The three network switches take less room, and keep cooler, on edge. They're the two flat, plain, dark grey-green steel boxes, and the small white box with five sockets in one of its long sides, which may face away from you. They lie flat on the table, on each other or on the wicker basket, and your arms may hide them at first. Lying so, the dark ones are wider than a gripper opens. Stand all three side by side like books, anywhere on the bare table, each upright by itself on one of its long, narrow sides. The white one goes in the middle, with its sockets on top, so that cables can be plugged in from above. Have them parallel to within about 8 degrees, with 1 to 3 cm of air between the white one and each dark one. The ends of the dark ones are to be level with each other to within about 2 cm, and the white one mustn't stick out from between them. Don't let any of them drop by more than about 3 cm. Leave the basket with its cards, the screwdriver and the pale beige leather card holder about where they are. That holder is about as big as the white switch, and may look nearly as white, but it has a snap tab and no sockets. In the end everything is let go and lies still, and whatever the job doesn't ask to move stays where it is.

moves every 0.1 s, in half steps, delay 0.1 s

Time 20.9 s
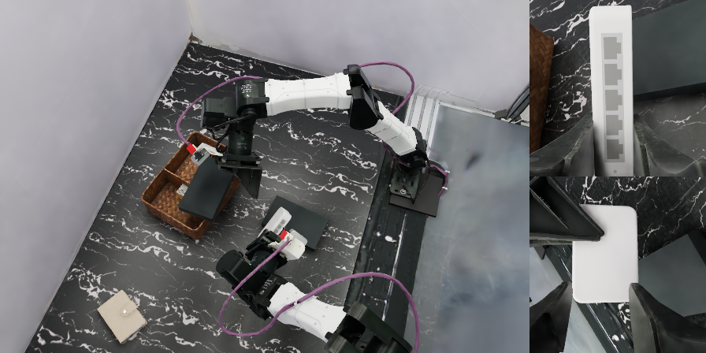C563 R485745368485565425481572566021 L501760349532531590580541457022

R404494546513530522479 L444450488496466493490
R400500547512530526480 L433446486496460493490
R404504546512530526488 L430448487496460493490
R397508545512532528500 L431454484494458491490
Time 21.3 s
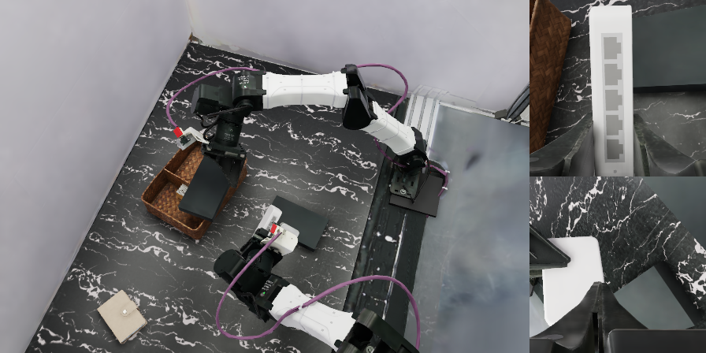C563 R474744372472566430482568571000 L496755348522533592587536466022

R391512546513532532500 L429456485494458491490
R388516547513532532500 L431460482494458491490
R388524549513532532500 L430464481494456489490
R390534551511532532500 L434468478494456489490
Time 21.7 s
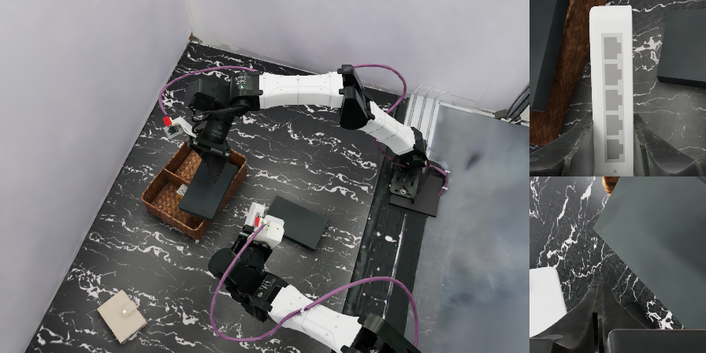C563 R460747378454564439483561577000 L487750347507535593594529482022

R392538550511532532500 L434470478494456489490
R402540548511530530500 L427470475491452488490
R407540545510528528500 L418470473491446486490
R430532538509522521500 L410476471488442484490
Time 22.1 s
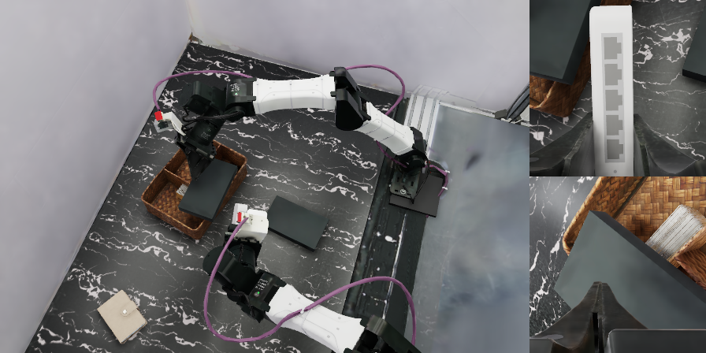C563 R448752382440560447485556581000 L479746345492539592598522499022

R450522532505516515500 L407486467487438480490
R469510525504512509500 L405504468487438478490
R478504521504510507500 L404520466484436475490
R483504518503508505500 L404532464484436475490
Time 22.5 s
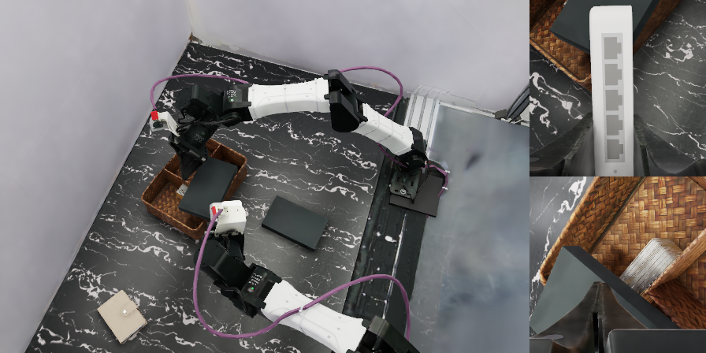C563 R443755384435558451486554583000 L468742343473545585596514523022

R485504518503506505500 L404534462484436475490
R487504515503506503500 L404536462485436479490
R487504515503506503500 L403538460485436479490
R489506515503506503500 L405546459486436481490
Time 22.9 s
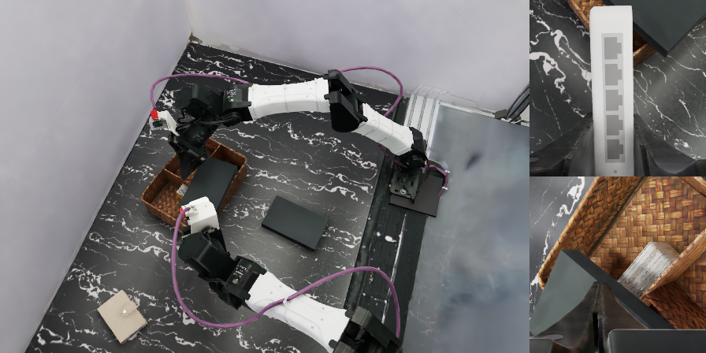C563 R443755384434558452486553583000 L457747340459555572588505546022

R492504512 L405550457486434481490
R495502507 L407558457486434481490
L407560457486434481490
L428544463489450488490
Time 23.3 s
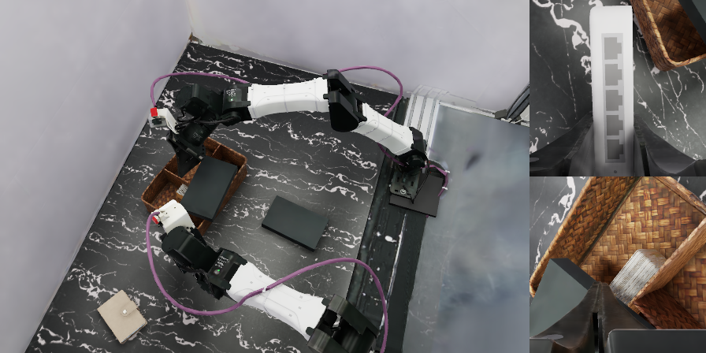C563 R441755386432557454487552584000 L447753338450564558576500565022

R503502497 L438546462490456492490
R503502497 L449542464492462493490
R503500497 L446540469493466497490
R503498497 L453530473496474499490
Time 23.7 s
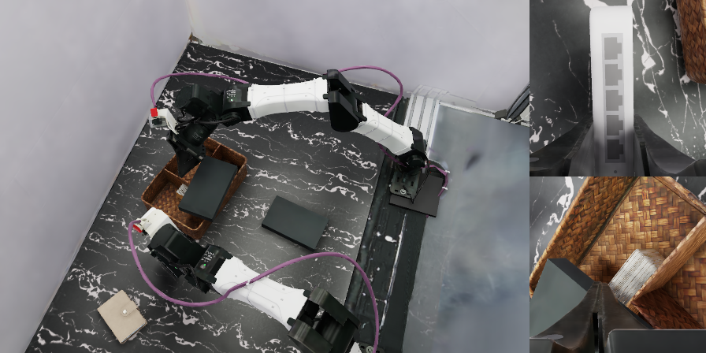C563 R441756386432558454487552584000 L440761335445571545562498579022

R503498497 L461530474496478501490
R502496498 L468526476497484503490
R500492498 L467522481497486505490
R500490498 L468524483497486505490
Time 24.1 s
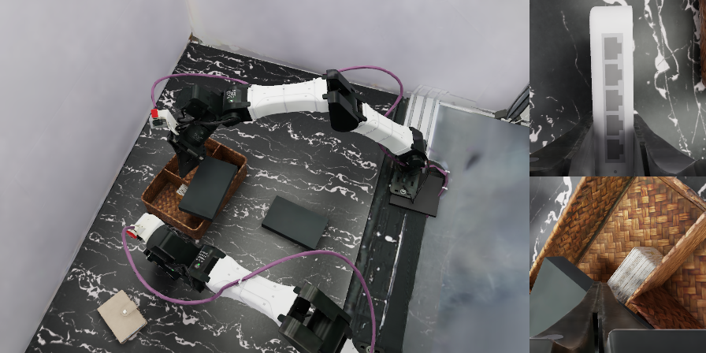C563 R442757386433558454488553584000 L439765334445573541558498582022

R500492498 L466524483497486507490
R500492498 L468522485500488508490
R500492498 L468518486500490510490
R500492498 L468516486500492510490
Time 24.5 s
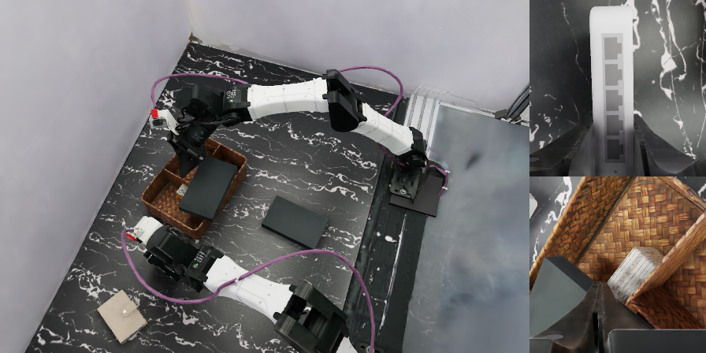C563 R442757386433558454488553584000 L438768334445574539556498583022

R500492498 L472518486500492508490
R500492498 L476522483497492507490
R500492498 L476522483497492507490
R500492498 L478520482497492507490
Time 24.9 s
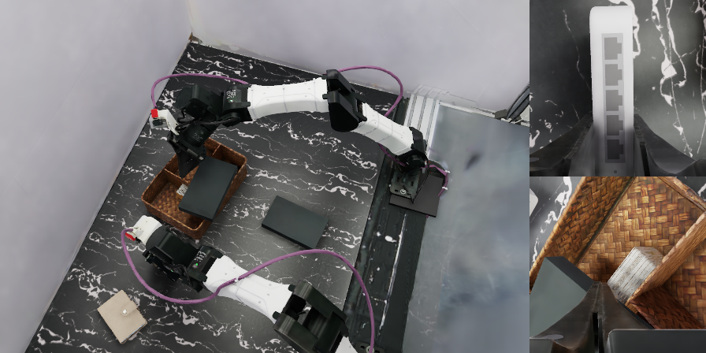C563 R442757386433558454488553584000 L438768334445573539556498583022

R500492498 L478518482499492506490
R500492498 L478518482499492506490
R500492498 L480516484499494506490
R500494500 L483510489499494504490
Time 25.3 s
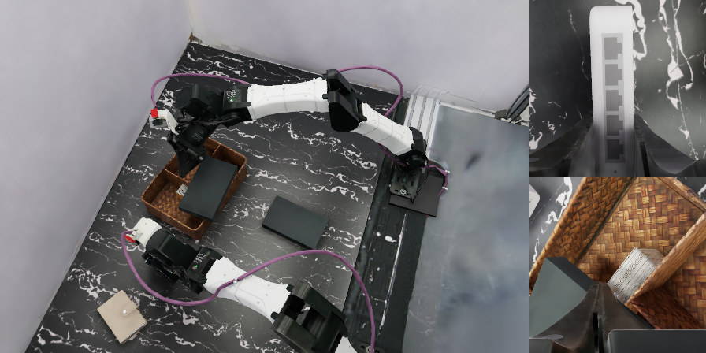C563 R441756386433558454488552584000 L436770332443573537554499584022

L489500496
L495494503
L499492504
L501494504
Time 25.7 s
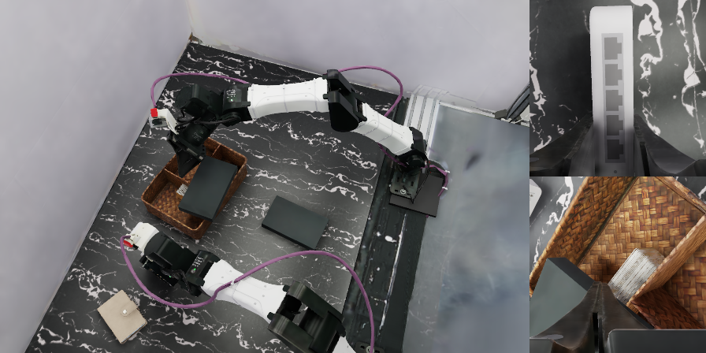C563 R441756386433558454488552584000 L435771331441572536552500585022

L501494504
L503494503
L503494503
L503494503
L500494502
L500496502
L500496502
L500496502
L500496500
L500496500
L500496500
L500496500
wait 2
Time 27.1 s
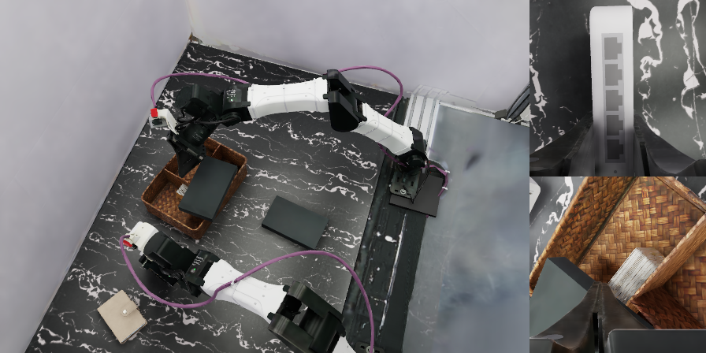C563 R441756386433558454488552584000 L434770332441572536552500585022

hold
hold
hold
hold
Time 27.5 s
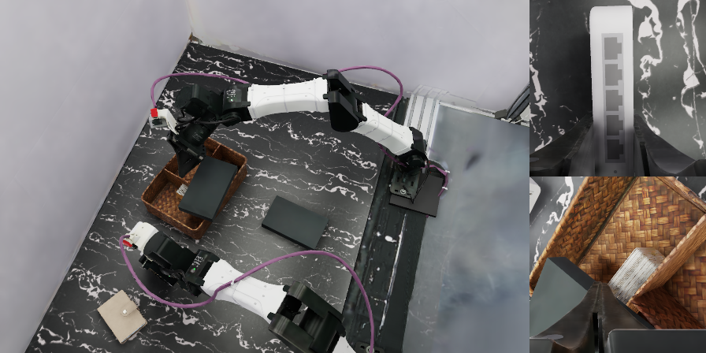C563 R442756386433558454488553584000 L435771332441572536552500585022

hold
L500502500
L500506500
L502514500
L502522500
L502528500
L502536500
L502542500
L502544500
L502542500
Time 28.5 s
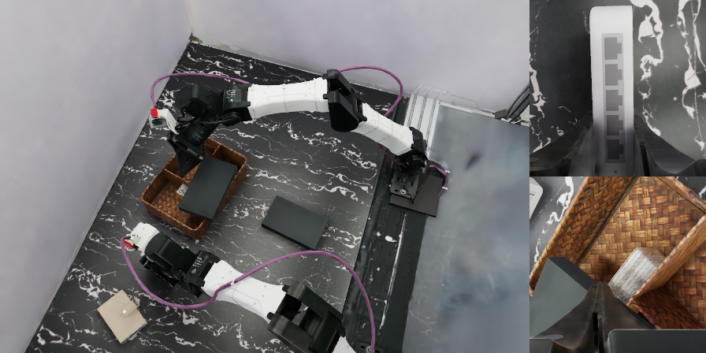C563 R442756386433558454488553584000 L435772332440572536552500585022

L502544498
L502542498
L503540497
L504536499
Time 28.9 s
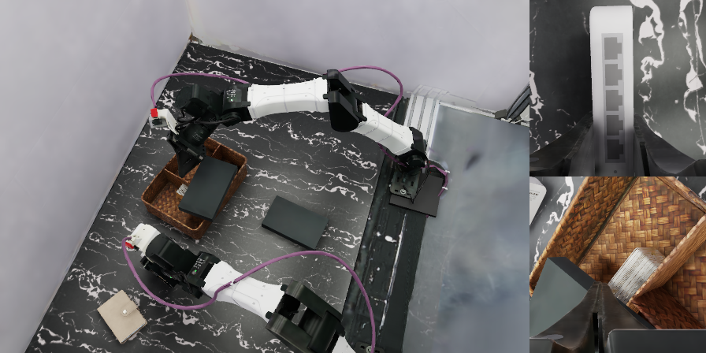C563 R442756386433558454488553584000 L434773332440571537552500585022

L504536499
L504534499498502498527
L503534497498502498527
L505530497498500498525
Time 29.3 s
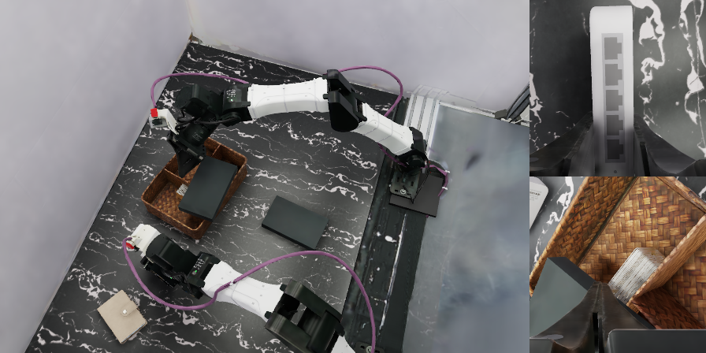C563 R442756386433558454488553584000 L434775332440571537552500585045

L503522497
L502510500
hold
hold
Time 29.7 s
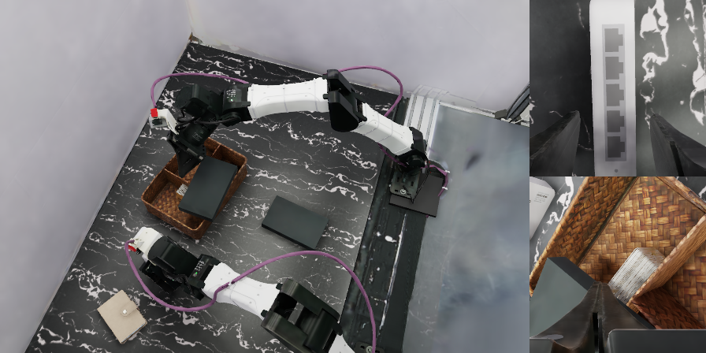C563 R442756386433558454488553584000 L435778332441572536552500585048

L502494498
L503492497
L505480497499502496520
L507468496499502496520
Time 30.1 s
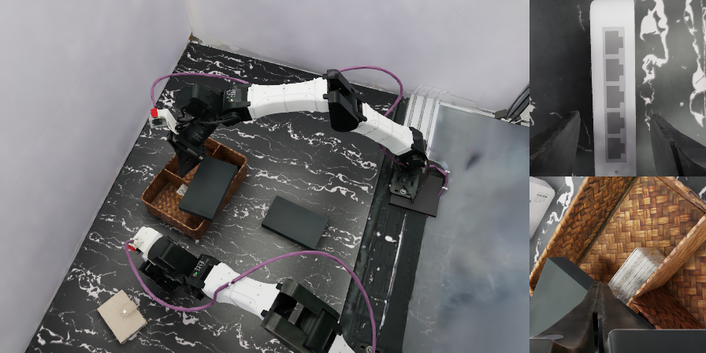C563 R442756386433558454488553584000 L435778332440572536552500585050

L507446496497500497515
L504420499
L497404503500500502500
L496400501503500505500
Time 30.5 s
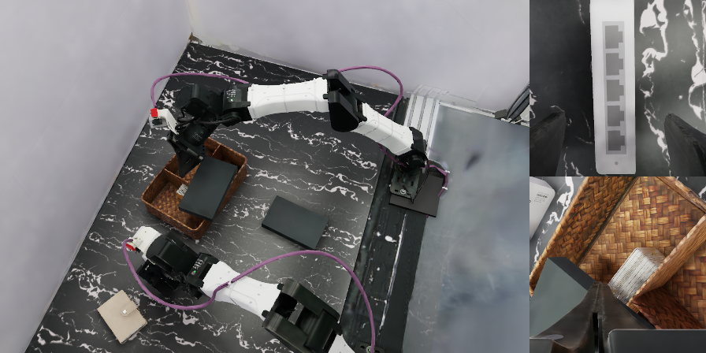C563 R442756386433558454488553584000 L435774332442574535552500585067

L502416498
L505430497
L503438497
L502442498
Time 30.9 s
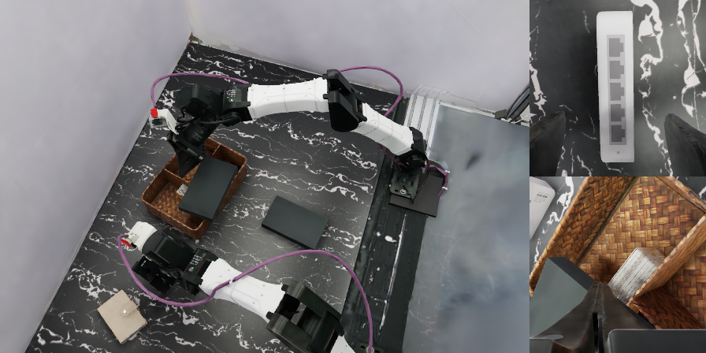C563 R442756386433558454488553584000 L435771332442574535552500585067

L502444498
L502442500503500505500
L500446500503500505500
L498458500503500505500
